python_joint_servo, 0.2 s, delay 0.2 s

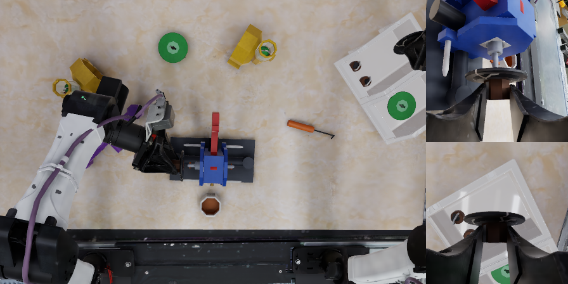R joints -15 126 117 -48 -13 -18, 525 -421 124, 56 8 -82, 12 -99 -2, 28. L joints -12 125 87 -80 71 67, 275 92 94, -36 -89 -27, -63 2 77, 28. Camera 401 23 783, -11 -3 -99, 0 -100 3
right.servo_j([-0.267, 2.206, 2.046, -0.833, -0.230, -0.318])
right.gripper.move(0.028)
left.servo_j([-0.217, 2.189, 1.518, -1.398, 1.244, 1.172])
left.gripper.move(0.028)

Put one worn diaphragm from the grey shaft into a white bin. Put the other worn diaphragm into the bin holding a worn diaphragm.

right.servo_j([-0.265, 2.212, 1.996, -0.763, -0.202, -0.301])
right.gripper.move(0.000)
left.gripper.move(0.000)
